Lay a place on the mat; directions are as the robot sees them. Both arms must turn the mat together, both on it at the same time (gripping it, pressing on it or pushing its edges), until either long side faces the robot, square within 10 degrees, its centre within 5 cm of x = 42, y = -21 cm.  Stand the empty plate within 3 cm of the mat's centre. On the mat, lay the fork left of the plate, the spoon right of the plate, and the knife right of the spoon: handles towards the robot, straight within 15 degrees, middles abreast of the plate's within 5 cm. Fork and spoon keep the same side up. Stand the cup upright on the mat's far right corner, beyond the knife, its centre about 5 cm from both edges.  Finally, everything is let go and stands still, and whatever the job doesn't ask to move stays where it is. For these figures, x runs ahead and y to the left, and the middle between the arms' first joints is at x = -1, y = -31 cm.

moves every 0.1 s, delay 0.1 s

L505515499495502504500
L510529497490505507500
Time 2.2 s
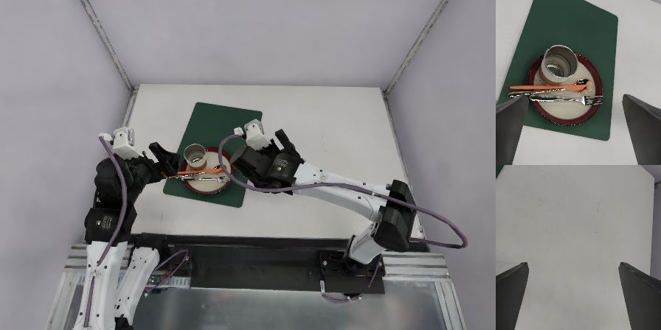C561 R523684367517544588580442514087 L441672354516529594592460497087

L511535496488505509500
L510541496486505511491
L507542496486504513491
L505537496488503512493
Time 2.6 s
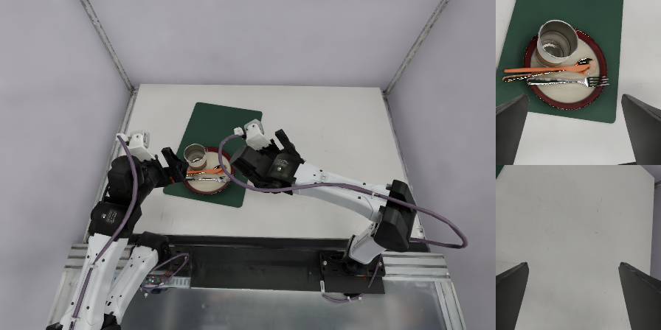C561 R523684367517544588580442514087 L446684352522543587594466494079

L505539496487503513495
L505540496487504514495
L505535497489503513500
L506538496488504513495
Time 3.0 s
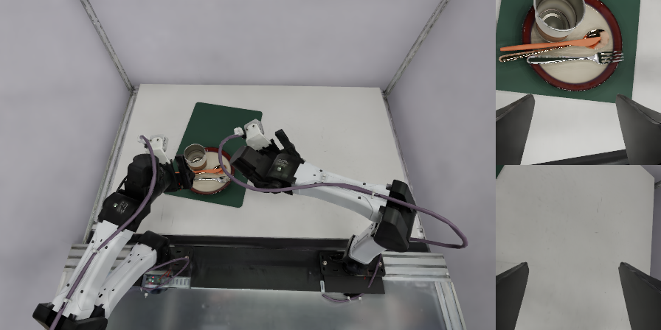C561 R523684367517544588580442514087 L450696351522559578597475492074

L506538496488504513495
L505534496490504512500
L506535497489504512495
L507533498490504511495
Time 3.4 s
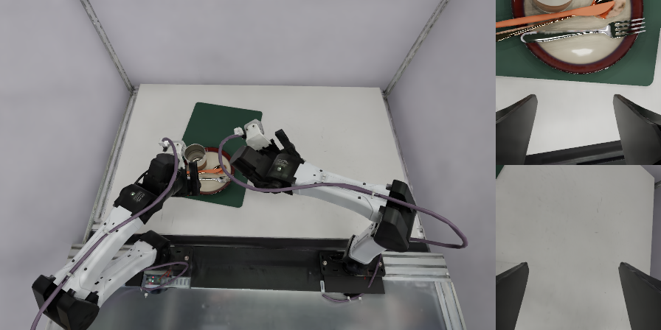C561 R523684367517544588580442514087 L453709349518572566598486489069

L507530499491504510500
L505519501496503507500
L504514503498502505500
L504510504499501504500
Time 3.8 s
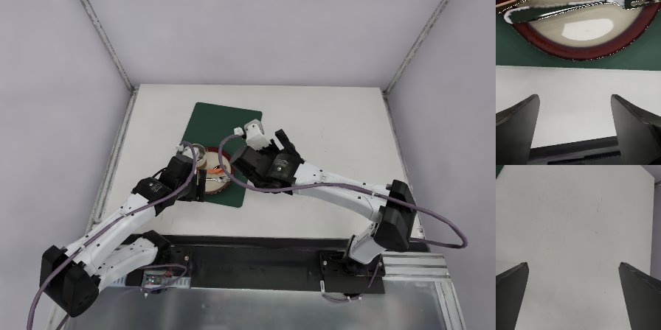C561 R523684367517544588580442514087 L455718347514581557599493485065

L505512504498502505500
L504512502498502505500
L503510502499501504500
L502507502500501503500
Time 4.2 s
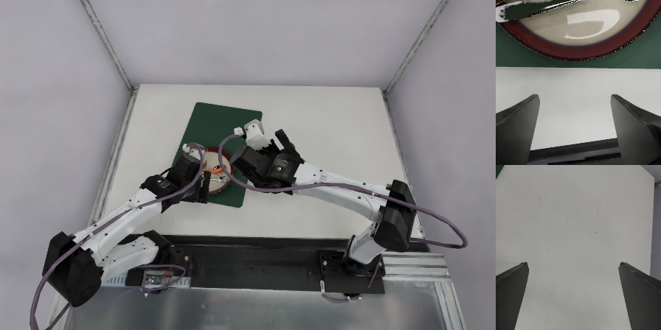C561 R523684367517544588580442514087 L456723346513584553598496483065

L502507503500501503500
L502507503499501504500
L502507502499501504500
L501504502500501503500
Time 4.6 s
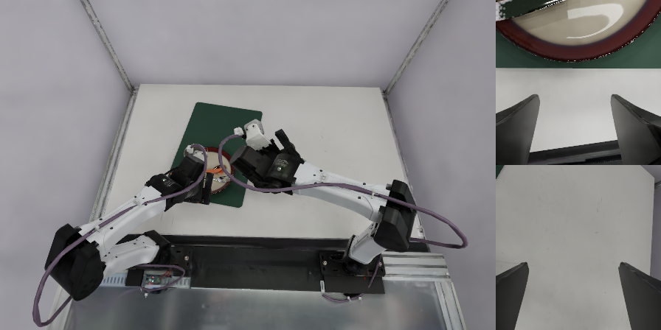C561 R523684367517544588580442514087 L457726346511586549598498481065

L500500503
L499498504503499501500
L499498503503499501500
L499498503
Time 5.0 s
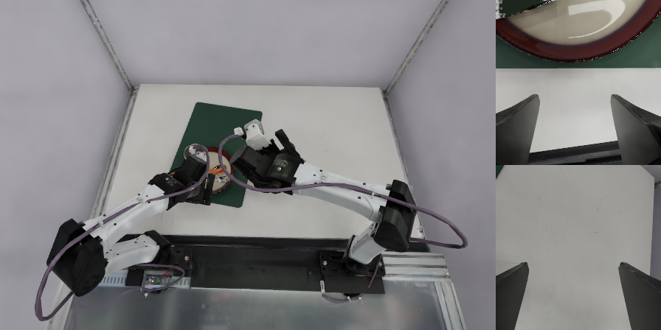C561 R523684367517544588580442514087 L458726346511586549598498481065

L498498502
L499498502
L499498502
L500498501
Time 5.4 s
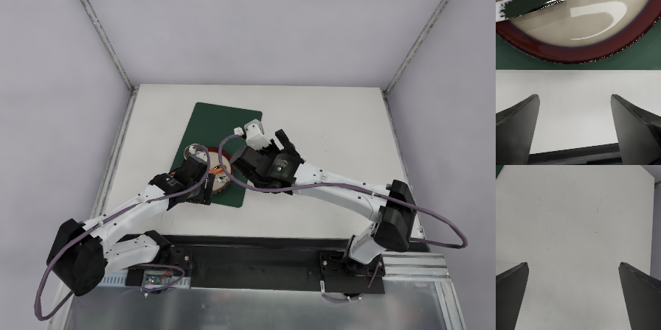C561 R523684367517544588580442514087 L457726347510586550598500481065

hold
hold
hold
L499509501500501499500
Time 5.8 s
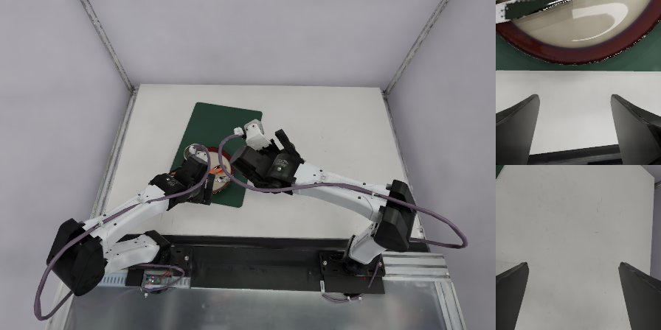C561 R523684367517544588580442514087 L457726347509586551598500481065

L497519502
L498526504
L501527507
L504520512
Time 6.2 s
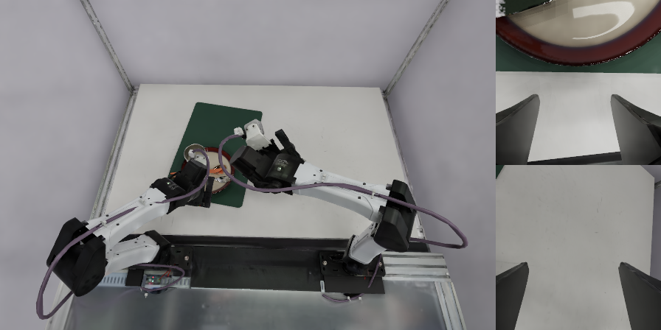C561 R523684367517544588580442514087 L456732346509586551598501482065

L506516515500503499500
L506508517501503498500
L507504519502503498500
L508500522503503498500
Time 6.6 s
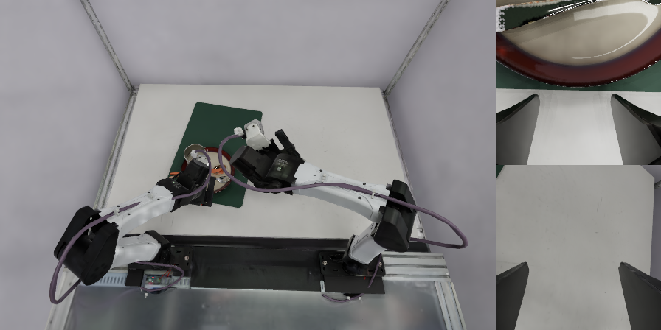C561 R523684367517544588580442514087 L457736350509585551598501483065

L509497526503503498500
L510495532503503498500
L512491540504503497500
L513488547506502497500
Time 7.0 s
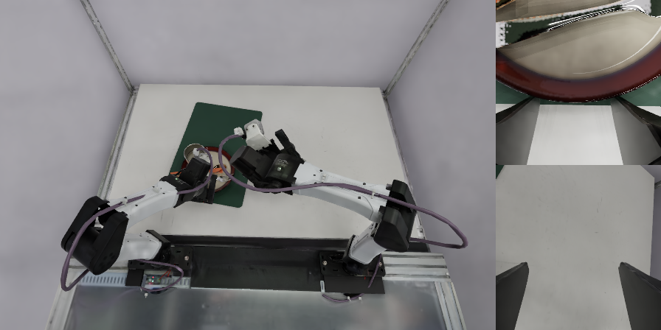C561 R523684367517544588580442514087 L458738354508587549598501482065

L513487550506502497500
L514488548506503497500
L513489545506503497500
L512490540506504497500
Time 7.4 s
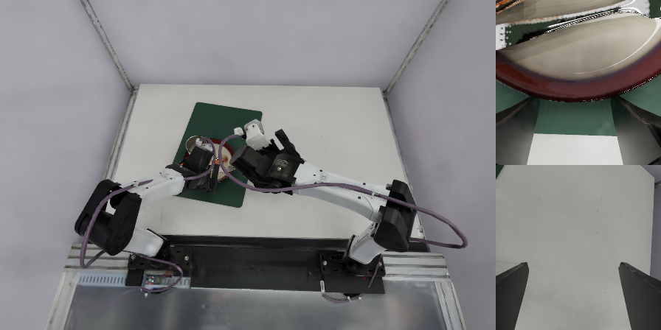C561 R523684367517544588580442514087 L459738364508586550599501483065

L511491535505504497500
L510491531504504497500
L510491528504503497500
L509492527504503497500
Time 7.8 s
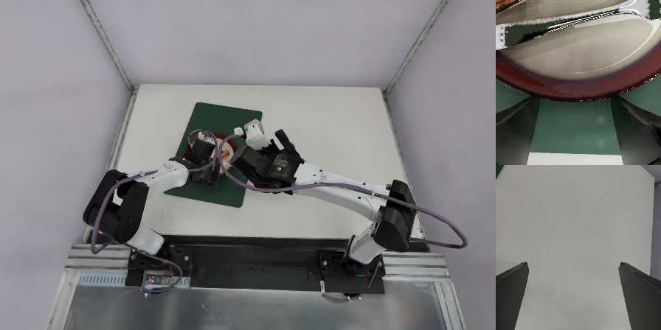C561 R523684367517544588580442514087 L460737369508586551598501482065

L509493524504503497500
L508495523502503497500
L508496523501503498500
L507495522502503498500
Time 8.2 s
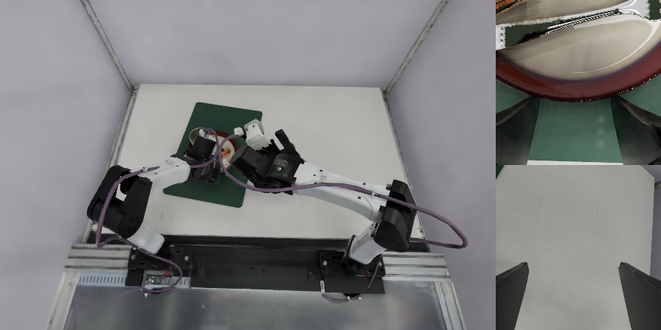C561 R523684367517544588580442514087 L461738372508586550598501482065

L506495518502503498500
L505494514502503498500
L505494513502503498500
L505494513502503498500
L505494513502503498500
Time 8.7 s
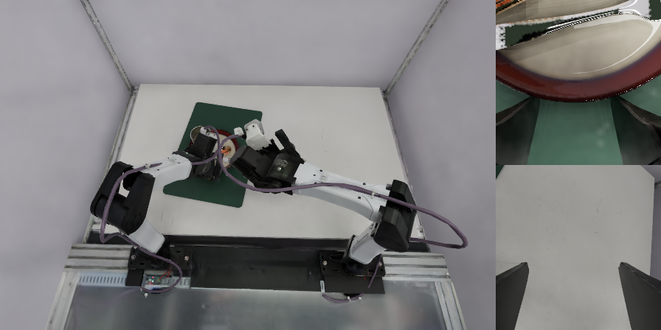C561 R523684367517544588580442514087 L462738373508586550598501482065

L505495512502503498500
L504496509502502498500
L504498505
L503499503
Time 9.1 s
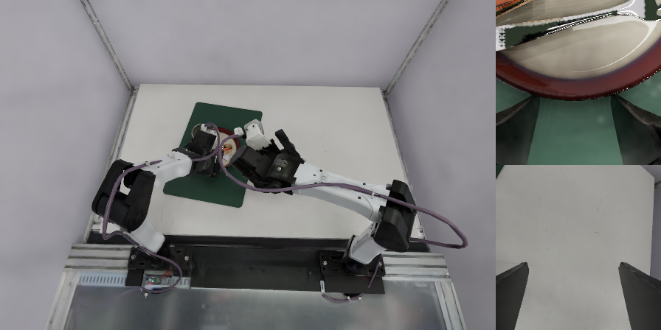C561 R523684367517544588580442514087 L462737376510586551598500480065

L502499502
L502499502
hold
hold
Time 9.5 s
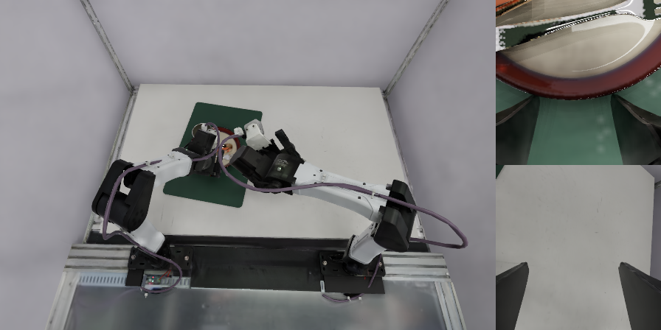C561 R523684367517544588580442514087 L463736376511585551598499480065

hold
hold
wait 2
R496508512500501506490 L499492495
R492516524500502511490 L497484491
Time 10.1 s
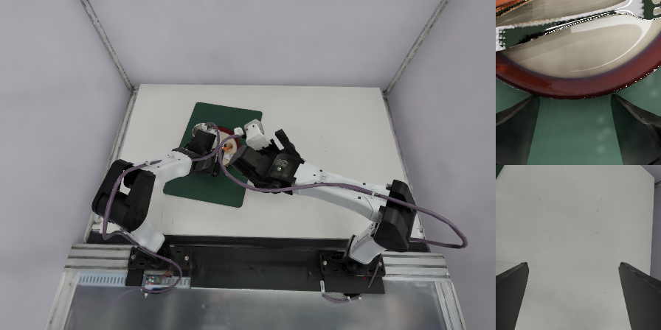C561 R523684367516544588581443514084 L463736376511585552598499480065

R489520530500502514492 L497479488
R487524538500503517490 L489474486500499500493
R482523539501503520490 L482475484500499499493
R481520537501502520493 L479481482498499500494
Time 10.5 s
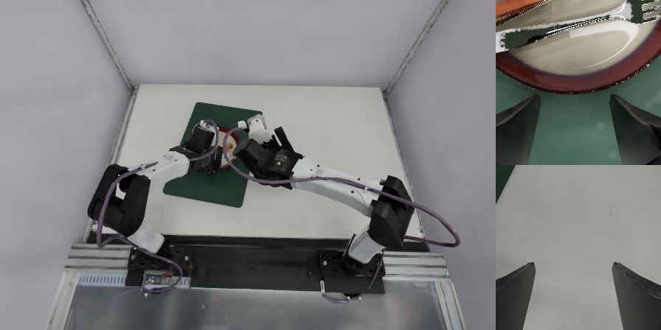C561 R522691376515547587587453511068 L463730377514582555598498480059

R480520538501502521489 L469488482498500499492
R479521539502502522490 L461495482498500499493
R480519537502502522493 L459500481498501499495
R480520539502503523490 L459502481498502498492
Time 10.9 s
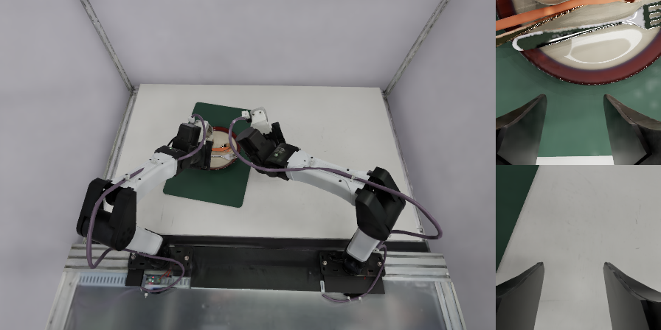C561 R519699387510550586594466508058 L453724378514579560599495484052

R480519540502503524490 L462501483500504497492
R480516538503503524492 L466501484500504496494
R479515540503503525489 L466500485501504495493
R477512542504503526490 L468499487502505495493
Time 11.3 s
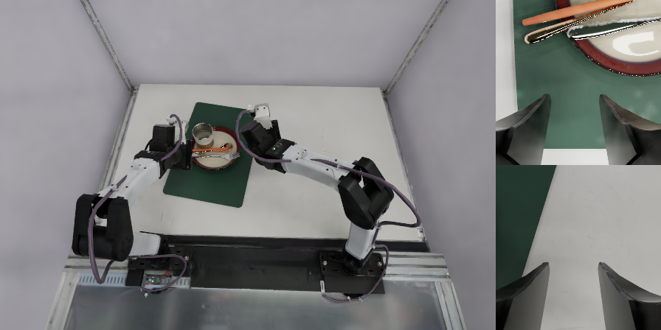C561 R516708396506552585598481505045 L440721378516576563599492485043

R477508541504503525493 L472501487501506495495
R477508542505503526491 L473504486502506494492
R475507543506503527491 L476506486502506493493
R476502539507503525493 L482507487502506494495
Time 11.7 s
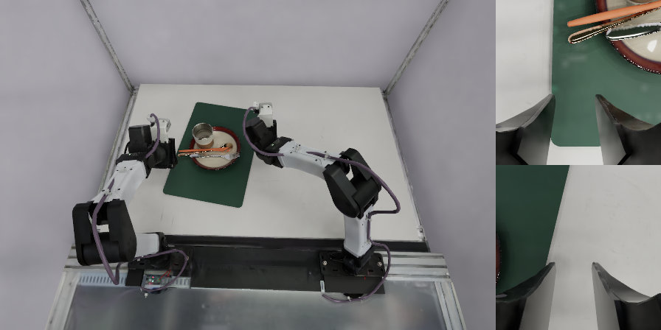C561 R514718405501554584600496501030 L428720379519572567598487486031

R479509532507502520500 L491517487501506495500
R482514525507501515500 L501528488499507497500
R484515520507500512500 L505536487497506497500
R488519515506500510500 L505542487495505497500
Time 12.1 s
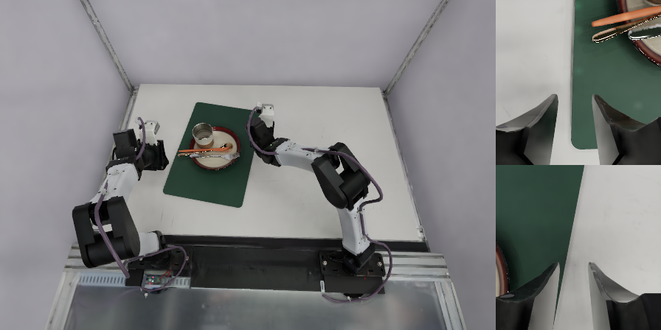C561 R510727410497553585600507499030 L424723378522569569597486483031

R493519511505500508500 L504539488496503498500
R496515509504501507500 L504533489497502498500
R497511509504501506500 L505528490498502498500
R497507509504501506500 L505524490498502498500
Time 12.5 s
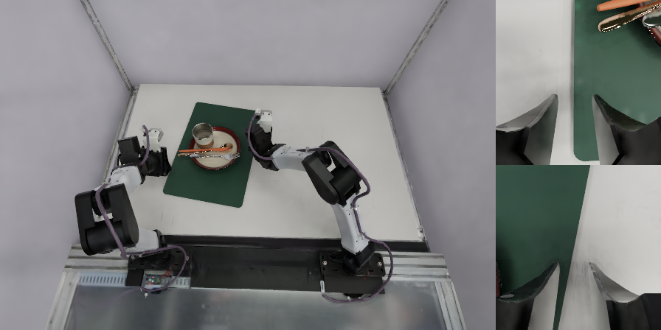C561 R509734411496552585600509500030 L424732378523570568597485482031

R498505508504501506500 L505522489497502498500
R499506507503501505500 L505522487496502498500
R499506506503501505500 L505521486496501498500
R500504506503501505500 L505520485496501498500
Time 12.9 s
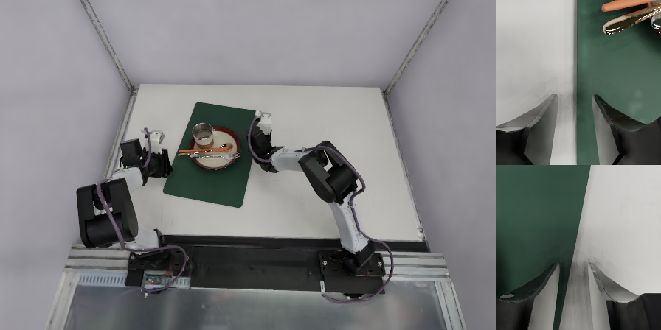C561 R509737412495551586600510500030 L424735379523568569597486481031

R500504505503501505500 L505519483495501498500
R501506504502501504500 L505518482495501498500
R502507503501501503500 L505517482495501498500
R502507502 L505517481494501497500
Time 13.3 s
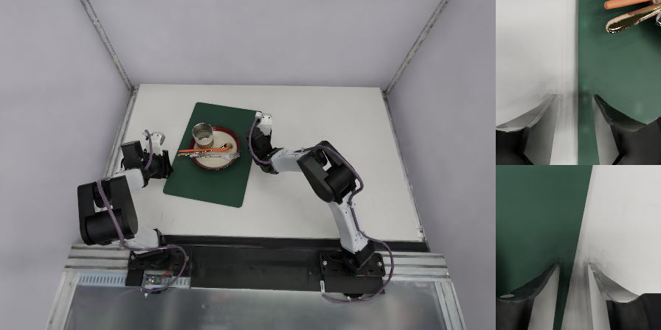C561 R508737412494549587599512500030 L424736379523568570597486481031

R503508502 L505516482494501497500
R503508501 L505514483494501497500
R503508501 L506514483494502497500
R503508501 L507514483494502497500
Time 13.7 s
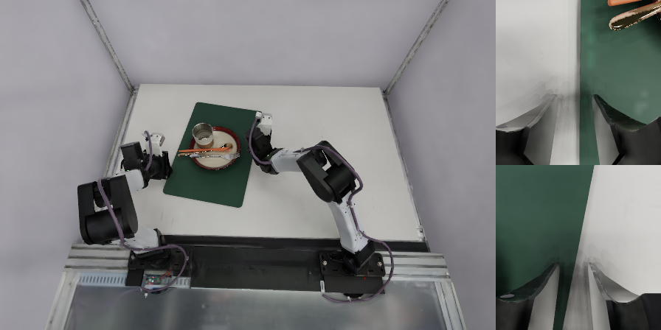C561 R508737412494548587599512500030 L423737379523568570597486481031

R503508501 L507514483494502497500
R503508501 L506513484494501498500
R504508500 L504509488496501498500
R504508498 L503506491496500499500
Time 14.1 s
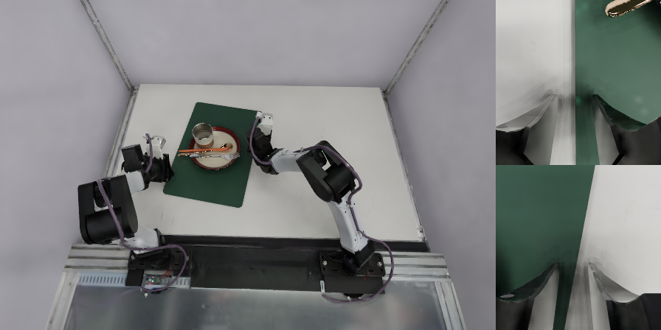C561 R508737413494547588599515499030 L424739377525569568597485480031

R503508497 L503506492496500499500
R503508497 L503506492496500499500
R503508497498499498500 L502506492496500499500
R503508497498499498500 L502506492496499499500
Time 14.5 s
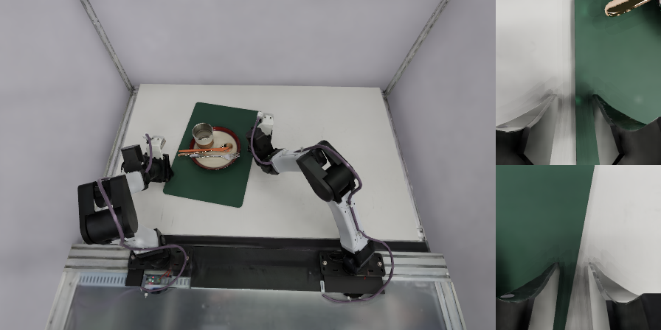C561 R508737414493546588599516499030 L424739376525568568597485480031

R503507497 L502506492496500499500
R503507497497499498500 L502505493497500499500
R503507497497500498500 L501505493497499499500
R503507497497500498500 L502505493497499499500
R504507497498500498500 L502505494497499499500
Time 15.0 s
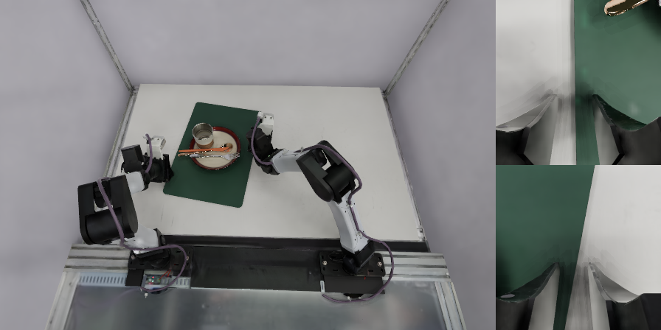C561 R508737414493546588599516499029 L424739376525568569597485479031

R503507497498500498500 L501505495497499499500
R503507497498500498500 L501504495497499499500
R503507497498500498500 L501504495497499499500
R503507497498500498500 L501504495497499499500
R503507497498500498500 L501504495497499499500
R503507497498500498500 L501504495497499499500
R503507497498500498500 L501504495497499499500
R503507497498500498500 L501504495497499499500
R503507497498500498500 L501504495497499499500
R503507497498500498500 L501504495497499499500
R499506498497500497500 L504506493495499499500
R494505500496500497500 L508508491492499499500
R491505500496500497500 L511508490492499499500
R488505501497500497500 L514508489493499499500
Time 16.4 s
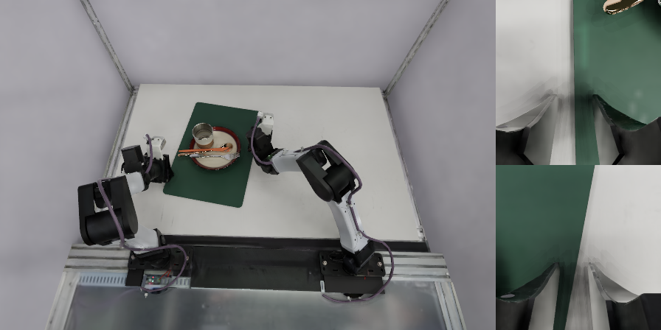C561 R508737414494547588599515499029 L425739376524569568597486480031

R486505498497499499500 L516508488493499497500
R485504496498498500500 L517508487493500495500
R483504494498497501500 L517510485491500493500
R483504494498496502500 L517512483490500492500
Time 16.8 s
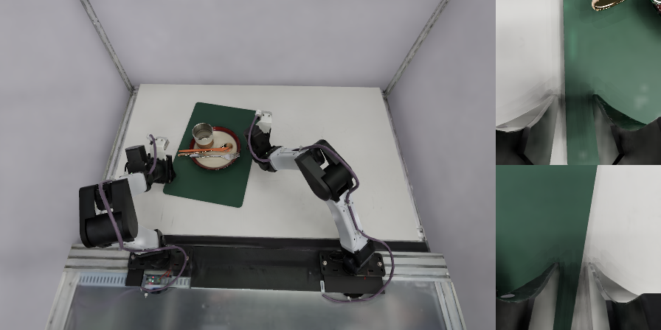C561 R507737416495547588599515498029 L427739375524570567597486480031

R482504499498495502500 L518514474489500492500
R480504502498493503500 L520516464488499491500
R478504505498490503500 L523517460488498491500
R477504504497488503500 L523517460487496492500
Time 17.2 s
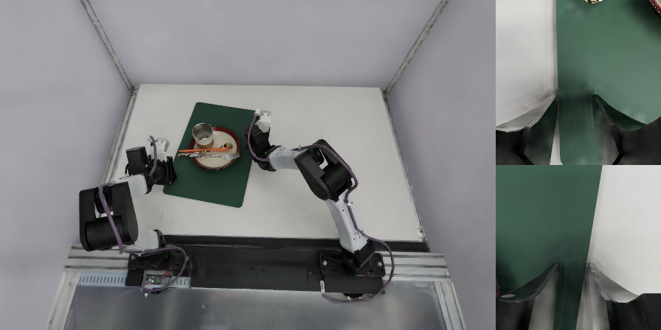C561 R506737417494547588599516499029 L428739372525570567597484480031

R478504504497486502500 L523517464487494493500
R477504505497485502500 L523517466487493493500
R476504505498484501500 L522518465487491493500
R475505505498483501500 L522519464486490493500
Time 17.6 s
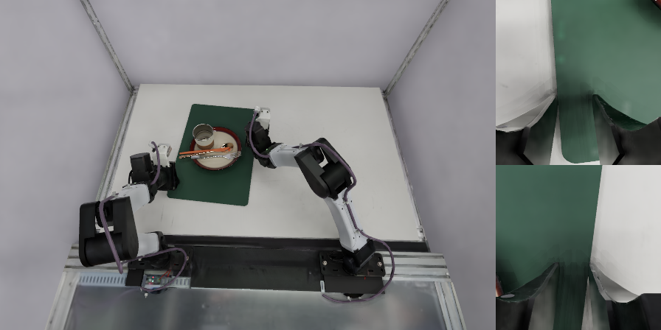C561 R505737420488547587598517505029 L431739367521570568598484485031

R474505505498482501500 L522519465487490494500
R474505504498482501500 L522519466487490494500
R473505503497481501500 L522515472488490494500
R472506502497481500500 L522511477489490494500
